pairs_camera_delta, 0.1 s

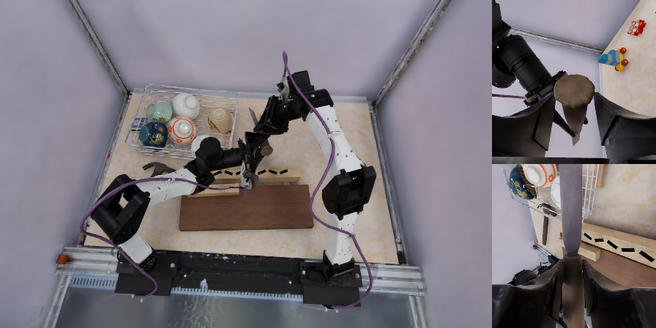R 47 -117 896, -65 9 76, 73 35 58, 25. L 64 -64 851, 98 -17 8, 6 67 74, 53. Camera 987, 0 -46 -89

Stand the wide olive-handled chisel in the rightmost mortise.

R: grip=-25 | L: position x=+0 y=+0 z=+0 rotation rx=-0.1 ry=-0.1 rz=+0.0 grip=-4
